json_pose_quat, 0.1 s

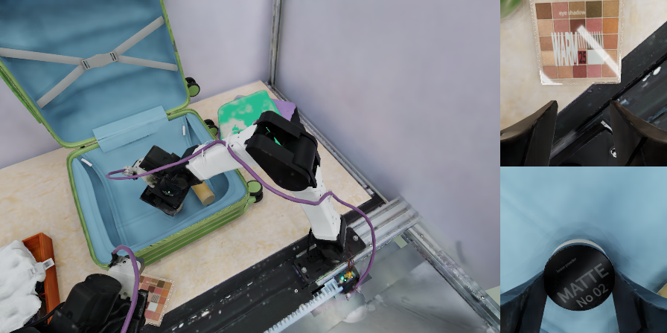R 352 14 37, 41 37 -83, 67 -74 1, 62. L 95 188 81, 37 -33 -87, -68 -74 -1, 51. Camera -114 3 753, 52 -29 -80, -49 -87 0
{"right": {"position": [0.352, 0.014, 0.037], "rotation": [0.101, -0.893, -0.345, -0.270], "gripper": 0.062}, "left": {"position": [0.095, 0.188, 0.081], "rotation": [0.091, 0.901, -0.351, 0.240], "gripper": 0.051}}

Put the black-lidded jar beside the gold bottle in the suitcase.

{"right": {"position": [0.352, 0.016, 0.038], "rotation": [0.102, -0.893, -0.345, -0.271], "gripper": 0.020}, "left": {"gripper": 0.050}}
